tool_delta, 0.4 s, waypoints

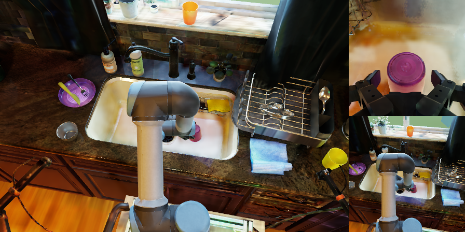R 105 1278 734, 78 62 -6, -8 1 -100, 85. Camera 1118, 0 84 54, 100 0 0

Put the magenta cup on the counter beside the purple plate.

R500501517500500500501
